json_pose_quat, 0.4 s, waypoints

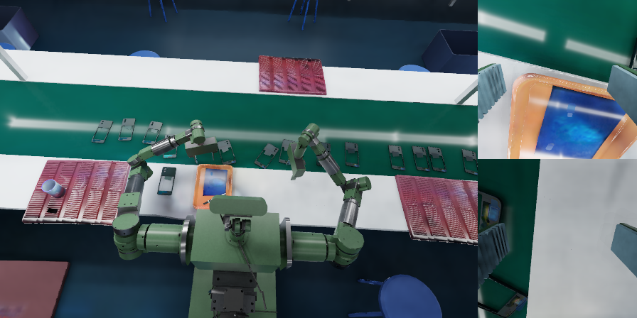R 443 -269 53, 0 0 -100, -99 -17 0, 86. L 482 192 55, -3 -4 -100, 27 -96 3, 86. Camera -193 2 1247, 50 1 -87, 5 -100 2
{"right": {"position": [0.443, -0.269, 0.053], "rotation": [0.002, 0.765, -0.644, -0.001], "gripper": 0.086}, "left": {"position": [0.482, 0.192, 0.055], "rotation": [0.019, 0.991, 0.134, -0.019], "gripper": 0.086}}

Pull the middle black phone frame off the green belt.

{"right": {"gripper": 0.085}, "left": {"position": [0.526, 0.090, 0.037], "rotation": [0.003, 0.986, 0.164, -0.009]}}
